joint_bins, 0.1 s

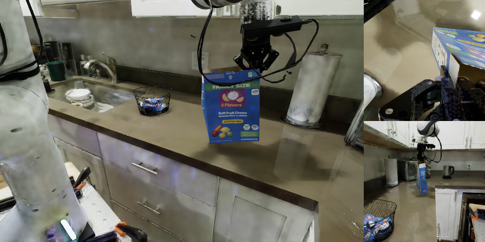R joints -17 3 -3 -109 -1 122 -63, 580 -209 258, 16 -9 -98, -69 70 -17, 3. Camera -25 -490 427, 63 63 -45, 71 -70 1

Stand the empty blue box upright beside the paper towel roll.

125 135 127 135 134 126 127 0
